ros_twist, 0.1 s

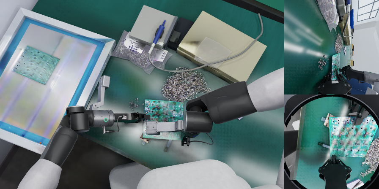R 236 -109 9, -1 0 -100, 96 -29 -1, 0. L 330 15 22, -7 -86 -51, -9 -50 86, 20. Camera 110 74 1070, 28 -6 -96, -21 -98 0

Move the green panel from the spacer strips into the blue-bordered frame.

right_twist: {linear: {x: 0.000, y: 0.000, z: 0.000}, angular: {x: 0.00, y: 0.00, z: 0.00}}
right_gripper: {position: 0.000}
left_twist: {linear: {x: 0.000, y: -0.054, z: 0.007}, angular: {x: -0.04, y: 0.02, z: 0.04}}
left_gripper: {position: 0.020}
